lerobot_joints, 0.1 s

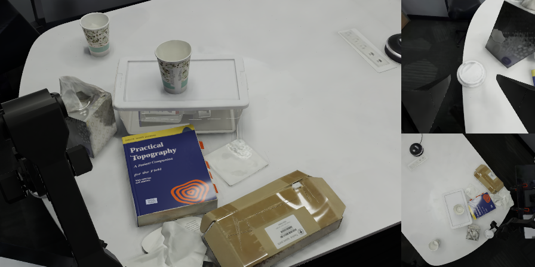R joints 42 128 47 35 0 0, 334 296 79, 52 45 -72, 66 -75 1, 86. Camera -247 -179 922, 67 14 -73, 20 -98 0
{"j1.pos": 41.7, "j2.pos": 128.0, "j3.pos": 47.1, "j4.pos": 34.6, "j5.pos": 0.5, "j6.pos": -0.1, "grip.pos": 100}

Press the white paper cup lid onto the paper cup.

{"j1.pos": 41.7, "j2.pos": 131.5, "j3.pos": 49.3, "j4.pos": 35.8, "j5.pos": 0.5, "j6.pos": -0.1, "grip.pos": 100}
